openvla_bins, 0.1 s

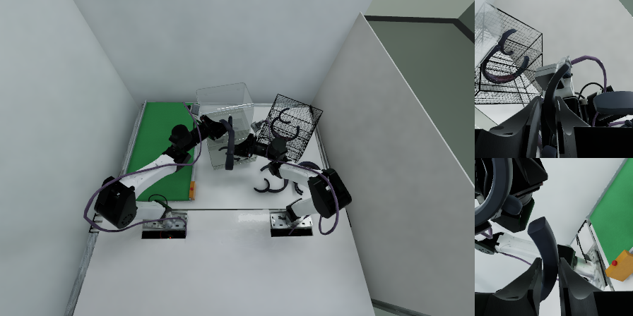R -26 -34 789, -96 -26 -4, -5 5 100, 14. L -40 -134 759, 78 -60 15, 35 23 -91, 11. Camera 964, 4 -47 -88

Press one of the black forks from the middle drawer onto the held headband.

128 128 128 128 128 128 0 128 128 128 128 128 128 0
